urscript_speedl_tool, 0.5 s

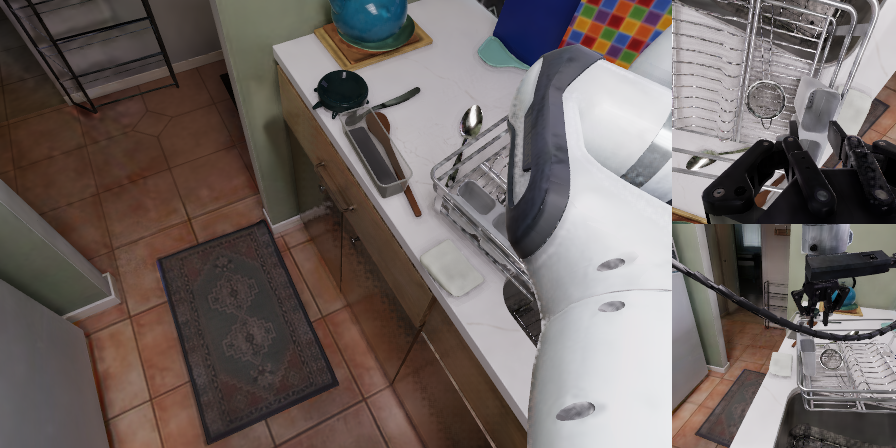R 326 547 385, -1 99 16, -63 12 -77, 36. Camera 999, 0 85 53, 100 0 0

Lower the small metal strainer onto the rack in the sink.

speedl(in_tool([0.002, 0.001, 0.000, 0.00, 0.00, 0.00]), a=5)
rq_move(152)
